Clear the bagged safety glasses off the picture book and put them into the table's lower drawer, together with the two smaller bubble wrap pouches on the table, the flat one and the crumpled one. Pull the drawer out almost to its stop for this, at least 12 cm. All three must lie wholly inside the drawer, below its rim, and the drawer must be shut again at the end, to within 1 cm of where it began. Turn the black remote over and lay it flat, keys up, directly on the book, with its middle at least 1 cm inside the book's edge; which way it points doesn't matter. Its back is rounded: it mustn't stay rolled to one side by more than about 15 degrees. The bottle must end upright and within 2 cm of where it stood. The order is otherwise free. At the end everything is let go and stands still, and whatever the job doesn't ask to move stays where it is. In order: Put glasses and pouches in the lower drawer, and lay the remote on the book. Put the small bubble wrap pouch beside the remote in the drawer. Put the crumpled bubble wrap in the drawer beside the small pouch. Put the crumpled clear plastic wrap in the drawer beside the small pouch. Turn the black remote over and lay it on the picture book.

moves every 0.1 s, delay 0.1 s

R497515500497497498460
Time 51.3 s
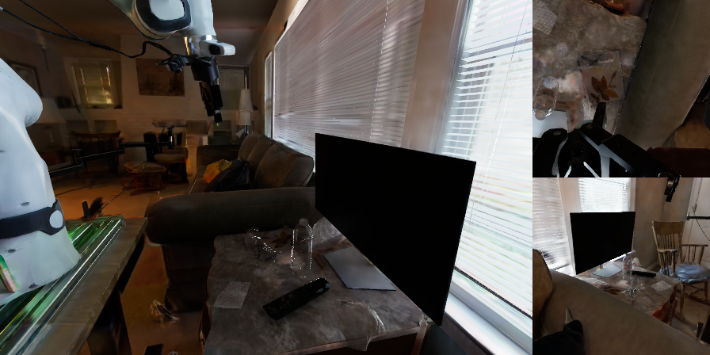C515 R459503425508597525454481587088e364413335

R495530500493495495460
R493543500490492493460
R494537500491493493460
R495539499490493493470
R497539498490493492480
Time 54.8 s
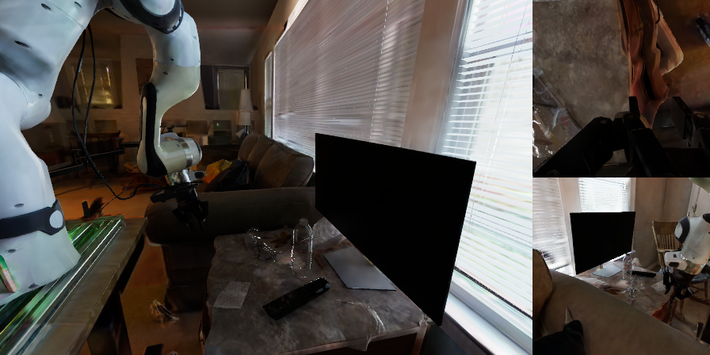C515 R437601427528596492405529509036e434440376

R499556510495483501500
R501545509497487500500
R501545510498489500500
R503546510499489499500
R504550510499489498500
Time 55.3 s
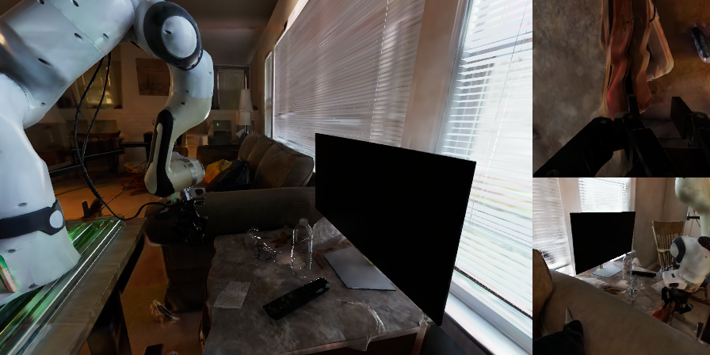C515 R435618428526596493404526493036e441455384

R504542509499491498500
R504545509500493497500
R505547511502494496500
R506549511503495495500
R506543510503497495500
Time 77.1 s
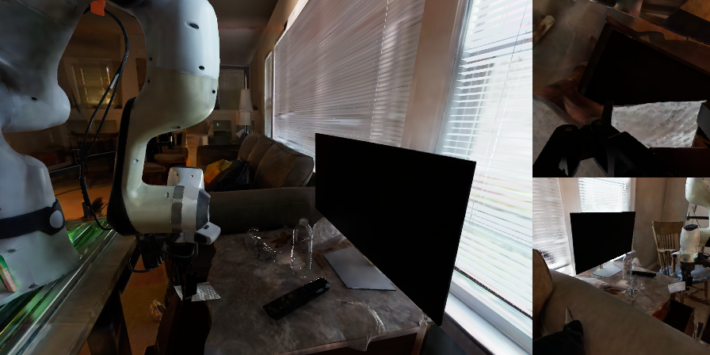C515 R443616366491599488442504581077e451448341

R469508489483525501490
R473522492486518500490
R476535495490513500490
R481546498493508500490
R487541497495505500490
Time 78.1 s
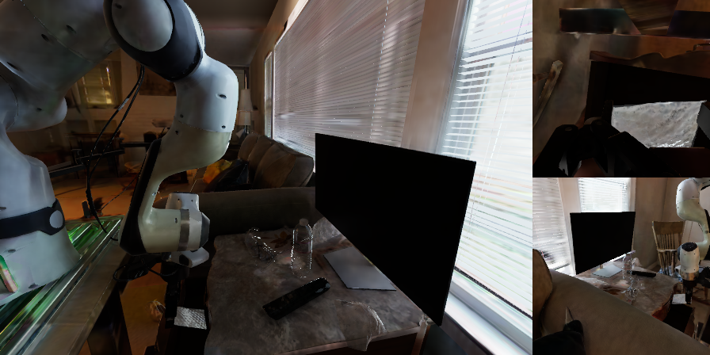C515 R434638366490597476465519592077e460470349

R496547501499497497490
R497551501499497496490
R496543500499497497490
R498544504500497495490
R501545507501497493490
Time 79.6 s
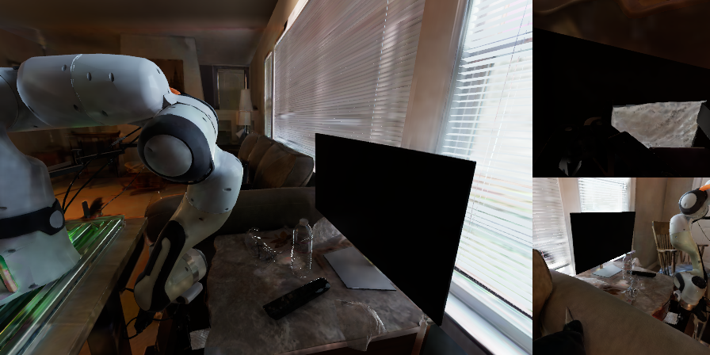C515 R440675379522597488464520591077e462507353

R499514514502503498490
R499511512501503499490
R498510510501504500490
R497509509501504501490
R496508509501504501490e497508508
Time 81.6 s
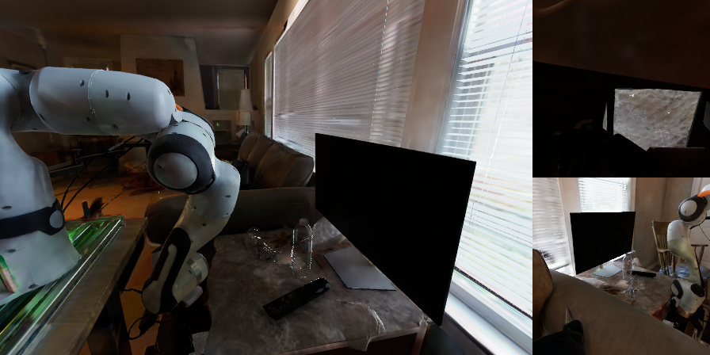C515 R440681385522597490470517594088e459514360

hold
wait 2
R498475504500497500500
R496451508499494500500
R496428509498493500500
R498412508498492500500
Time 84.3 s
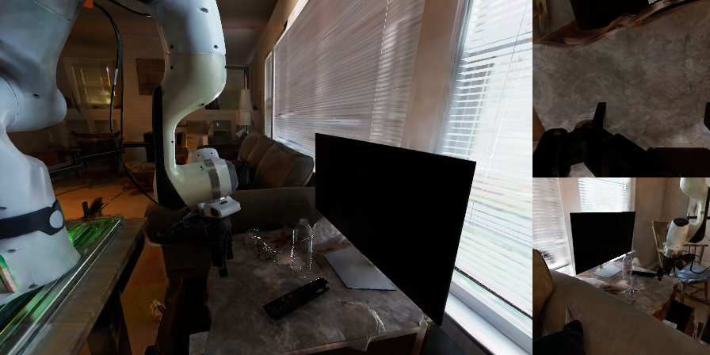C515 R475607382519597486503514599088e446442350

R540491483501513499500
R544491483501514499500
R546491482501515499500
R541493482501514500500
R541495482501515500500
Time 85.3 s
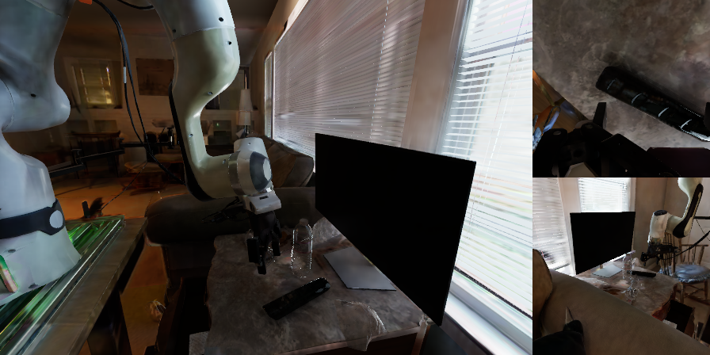C515 R505599375518597486546505589088e446442343

R532508485500515502500
R534509483500518502500
R526510485500514503500
R530511485500516502500
R532512484501519502500e514522495
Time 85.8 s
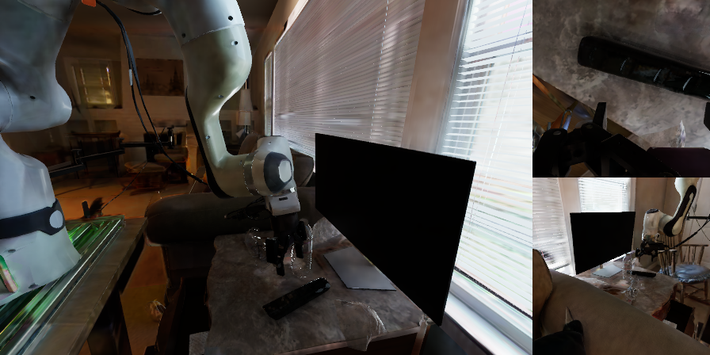C515 R519598372516598486565500576088e449446340

R537512482501523502500e515525496
R541513481501526502500
R541514480501526502500
R541516481501527502500
R538517481501525502500
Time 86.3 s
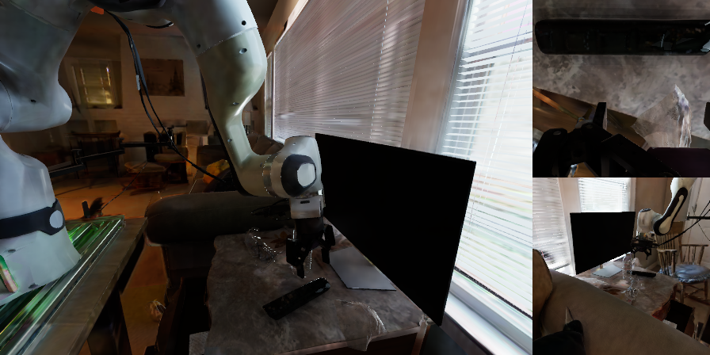C515 R536598368513598486586495550088e453453339

R533517482501523503500
R527516483500519503500
R517515486499513503500
R513514487499511504500
R509513488499510504500
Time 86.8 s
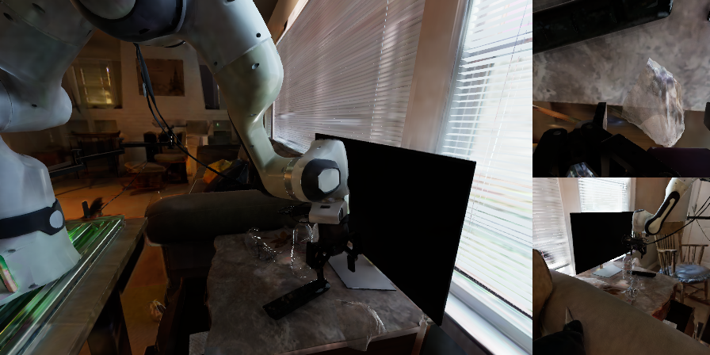C515 R547600365512598487595492529088e457460339

R508512489499509504500
R507511490499508504500
R505511490499507504500
R504511491499507504500
R503511491499507504500
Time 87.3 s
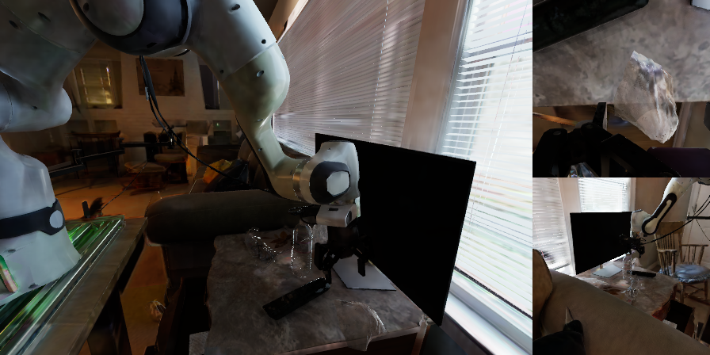C515 R552600364511599487598491520088e458463339

R502511491499506505500
R499510492498504505500
R497510492498503505500e503510503
R495510493498502505500
R493510493498501505500
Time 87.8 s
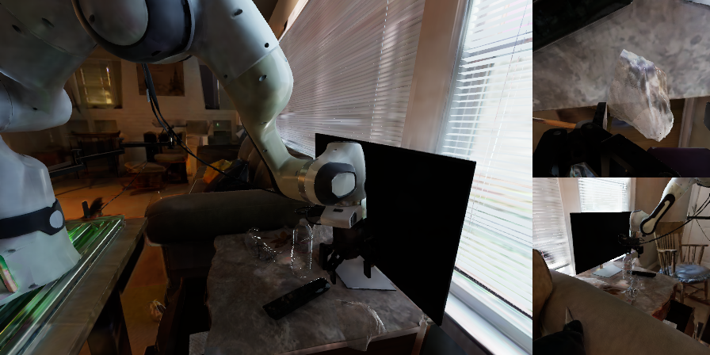C515 R554600363511599488599491515088e459465339

R493510492497500505500
R493510490497500505500
R495508491498499504500
R497506494
R499503497
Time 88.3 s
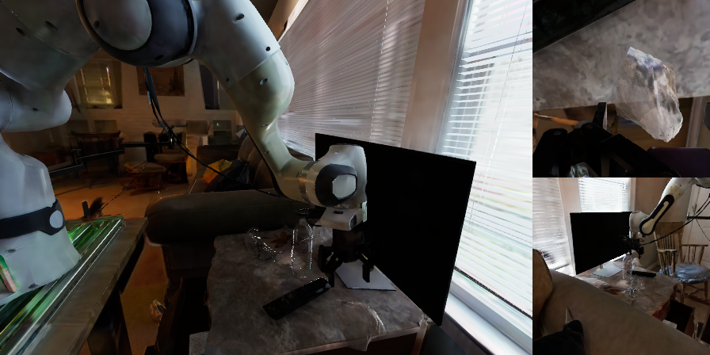C515 R553602362507599486599495513088e459467340

hold
hold
hold
hold
hold
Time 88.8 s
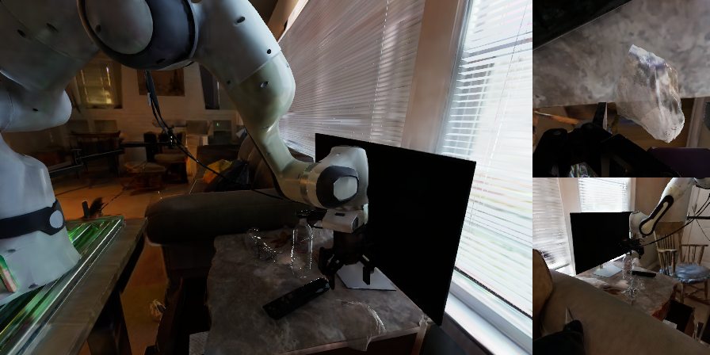C515 R553603361506599486599496515088e460468340

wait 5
R499514500499502500500
R499529499
R499531499499503500500
R502539498498504499500
R506543498497504498500
R508538499497504497500
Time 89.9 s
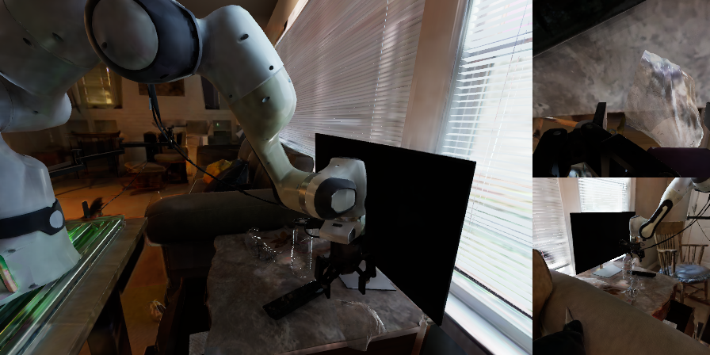C515 R550612360503599485599499513088e461473340

R509532500498503497500
R510525500498502496500
R511520499499502496500
R510514499499502496500
R509510499498501496500
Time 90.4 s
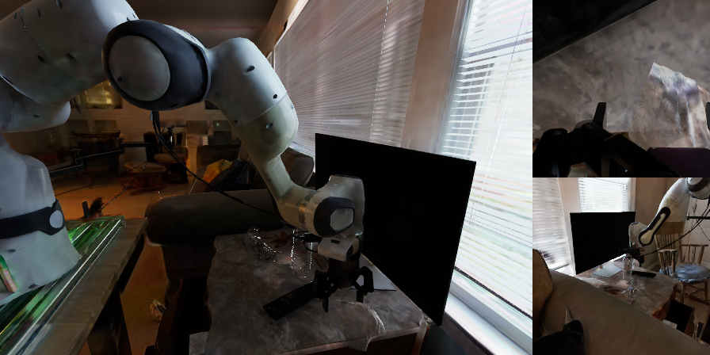C515 R550621360502599485599500512088e463481342

R509506500498501496500
R508504500498501496500
R508503500498501496460
R507503499498501497460
R506503499498501497460
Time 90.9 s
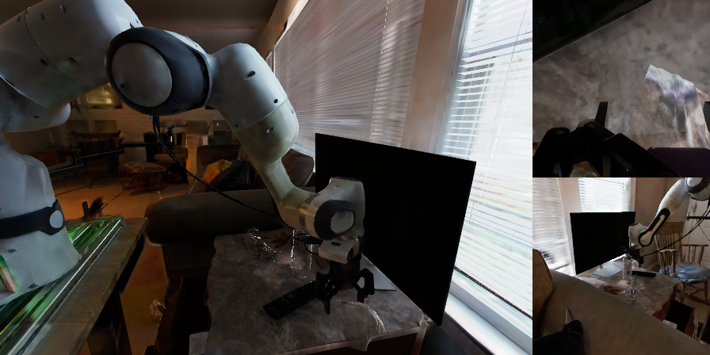C515 R551622360503599484599498511081e463482342

R504503499499501498460
R502502499499500499460
R501501499500500499460
R501499499500500500460
R500499500500500500463
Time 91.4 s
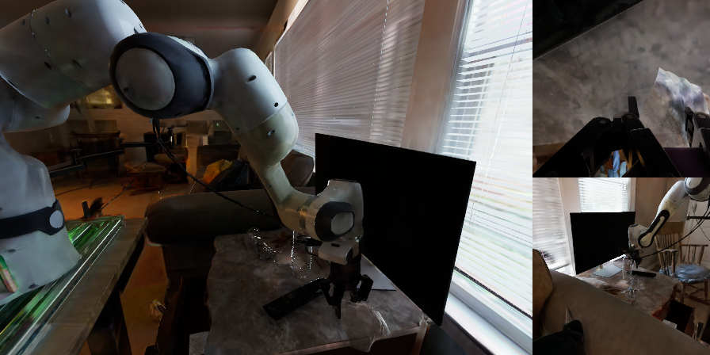C515 R553623360506598483599496511028e463483343

R499499500500500500472
R499499500500500500481
R498499500500500500482
R498499500500500501483
R498485499500499501484
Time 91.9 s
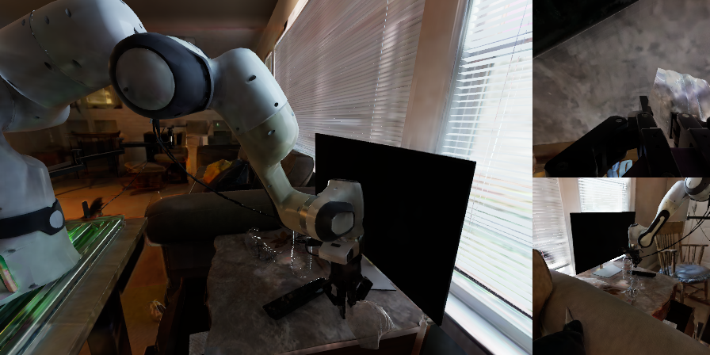C515 R553623360506598483599496511016e463482343

R498470498500498500484
R497456497500497501485
R494445497499496501490e490449498
R489456497500496502490e491456498
R485470497500497504490
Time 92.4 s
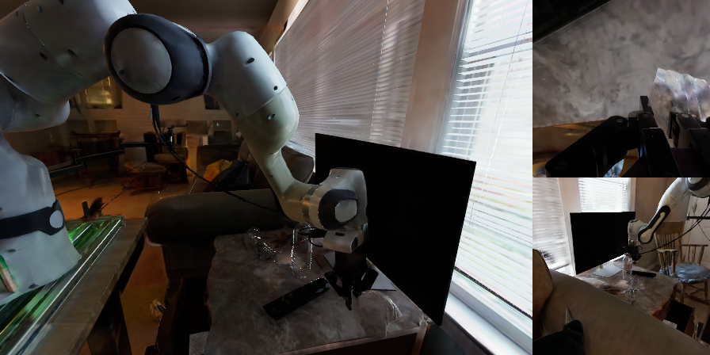C515 R557612360510598482599493512015e462477343

R482484496500498505490
R483493496500498505490
R485496497501498504490
R487496498501498504490
R490494498501499503490
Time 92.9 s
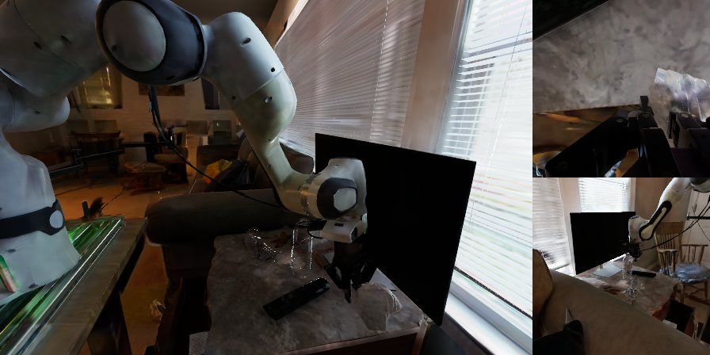C515 R554610359508598482599495514015e461472343

R494494499
R496495499
R498498500
hold
R501502500
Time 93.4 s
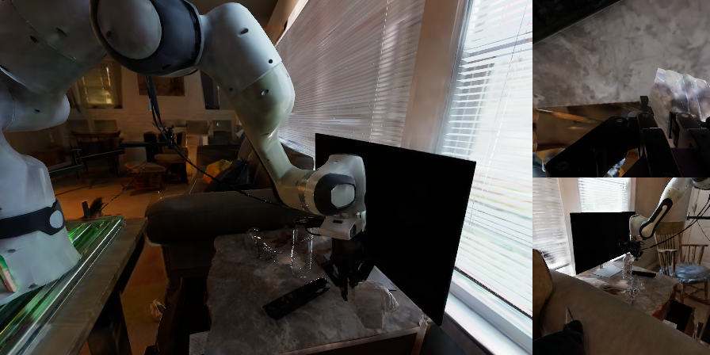C515 R552607359506598482599496515015e460470343

R501502500
R502502500
R502502501
R502502501
R502502502
R502502502
R502502502
R487501501499492501490
R472500501498485502490
R472500500498486501490
R464495498498482501490
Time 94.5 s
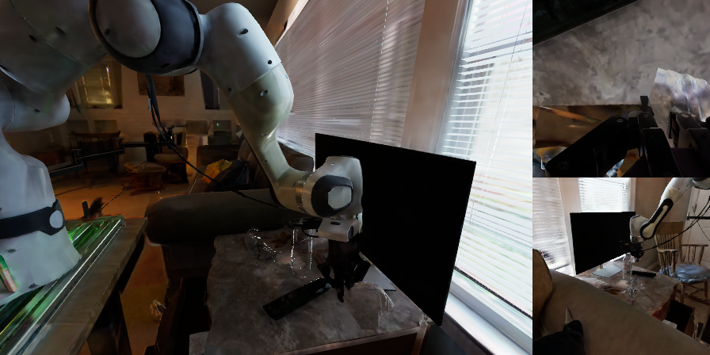C515 R547609360505598482597499523015e460468342

R458491496498479501490
R465489495498482500490
R460488495498481500490
R456488495497479501490
R463489495497482500490
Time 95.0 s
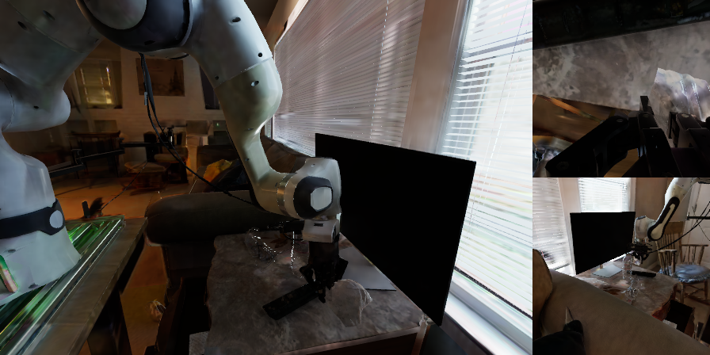C515 R536609360506598482591502541015e458462341

R459489495497481501490
R456489494498478501490
R464489495498482500490
R460489495498481501490e485472508
R457489495498479501490e484472510
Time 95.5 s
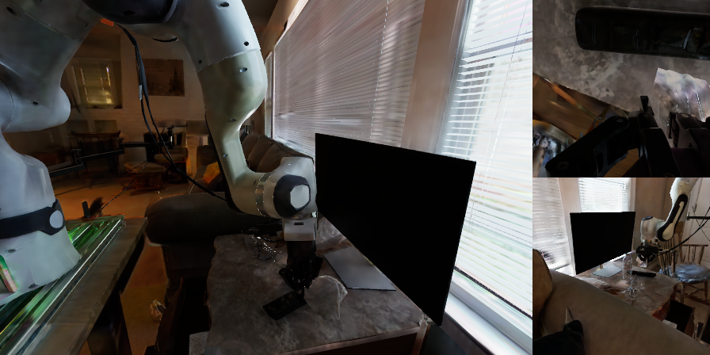C515 R522609359507598481578507562015e454454341

R464489496498482500490
R459489498498481501490
R456489498498479502490
R463490498499482502490
R459490497499481502490
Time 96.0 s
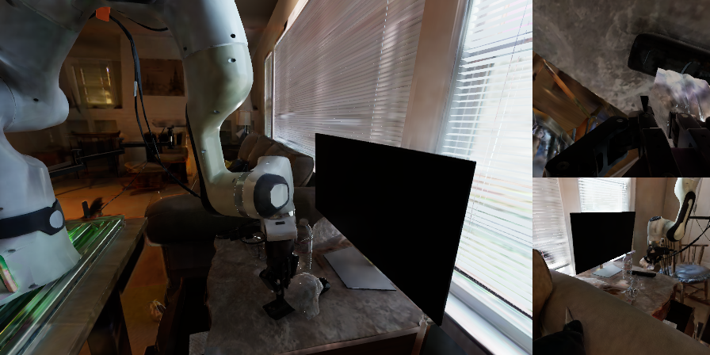C515 R508609358508598480561511578015e451449343

R457490497499479503490
R463491498499482502490
R459491499499481503490
R456491499499480504490
R462492499499482503490
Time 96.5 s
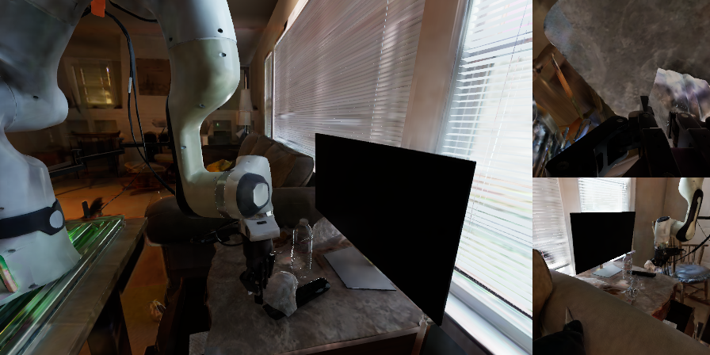C515 R494609357507598480542516589015e448445344

R458492499500482504490
R456492499500480505490
R461492499500483505490
R458493499500482506490e488486509
R456493499500480506490e489487510
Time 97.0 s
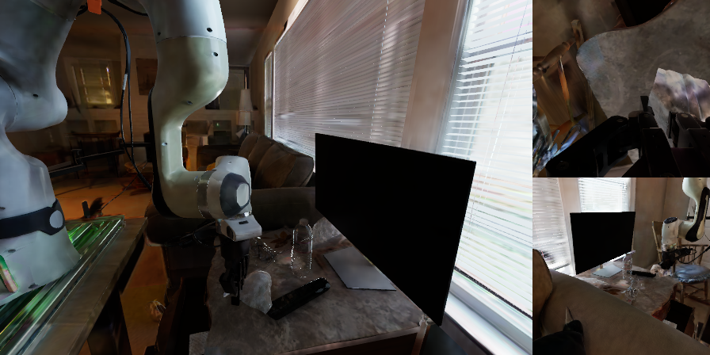C515 R481609357503598479523520595015e446442345

R461494500500483505490
R458494500500482506490
R456494500500481507490
R461494499501483506490
R458494498500483506490
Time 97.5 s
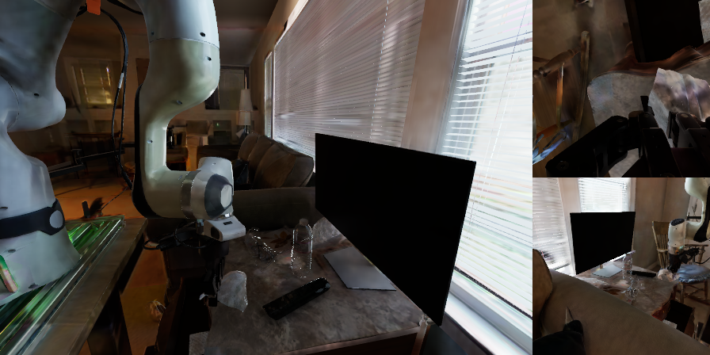C515 R465610357498597478497522597015e445441347

R456495498500481507490
R461495498500483506490
R460501498500483506490
R460507497499483505490
R460511497499483505490
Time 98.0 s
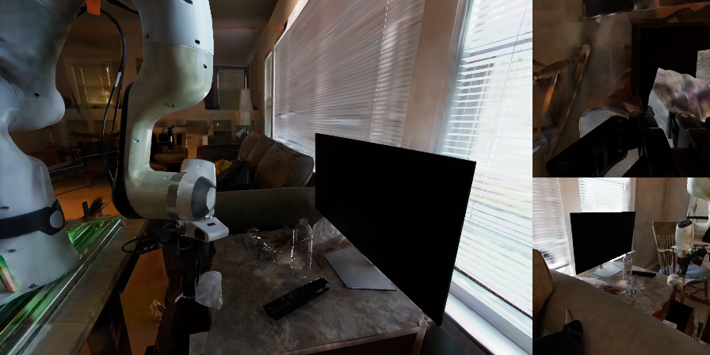C515 R451611356494597476475522594015e446442349

R467524497500488503490
R474536498500492500490
R480546499501494499490
R488539500501497499490
R493543504502500498490
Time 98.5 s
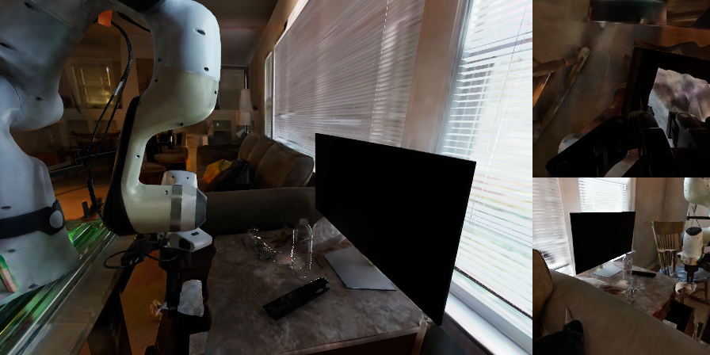C515 R441621354496596474461522590015e451450351

R497546505502501496490
R499551505503502495490
R498542505503503496490
R497545504504503497490
R497547504504503496490
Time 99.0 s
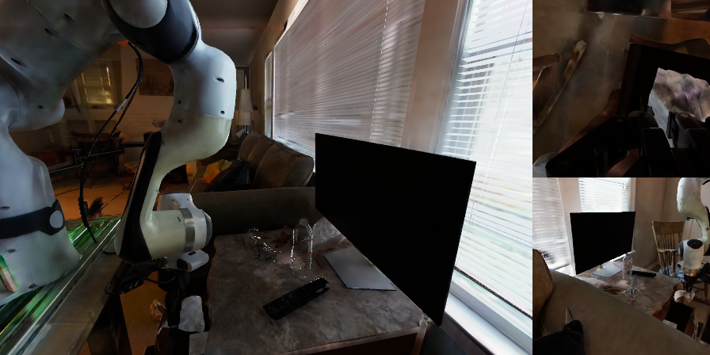C515 R442635355501596474462525589015e458465351

R498552504505503495490
R496543505504503497490
R495545505505504497490
R496547505505504497490
R497547504505504496490
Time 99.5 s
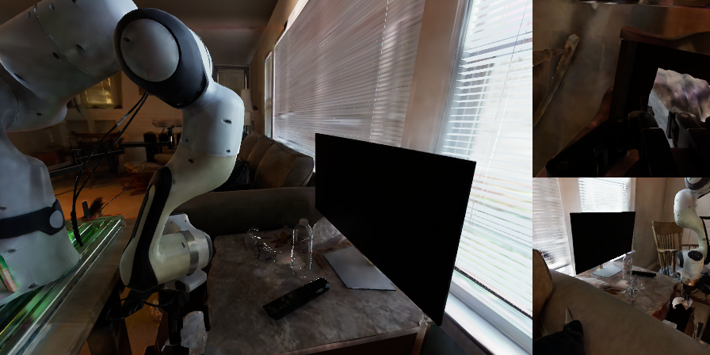C515 R442648355506597475464525590014e462478347

R496551503504504496490
R495551503504505496490
R495540504504504497490e501543483
R495537504505505498490e499539483
R496533503505505498490
